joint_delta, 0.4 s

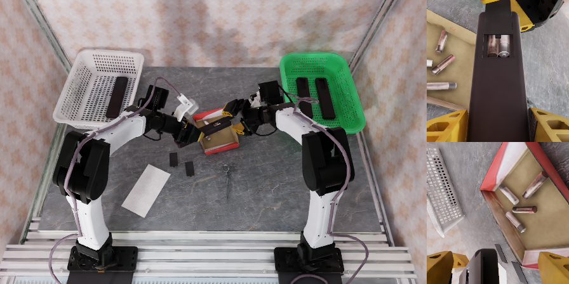R joints 15 115 79 -18 -41 56, 442 -75 101, 26 74 -62, -33 -53 -78, 64. L joints -17 111 76 -23 46 12, 380 29 118, 9 -80 -59, -74 -45 50, 47. Camera -140 -20 981, 49 0 -87, 1 -100 0

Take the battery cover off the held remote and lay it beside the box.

R492488495502499486501 L499509502495496502454
